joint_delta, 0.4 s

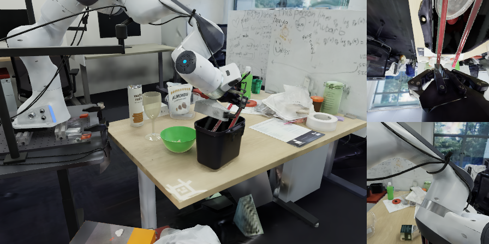R joints -26 48 -19 -85 88 121 -121, 694 -389 221, 75 34 -57, -41 91 0, 11. Camera 189 -1250 561, 29 88 -39, 95 -31 0

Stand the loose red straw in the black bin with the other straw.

R472514519479542481435499
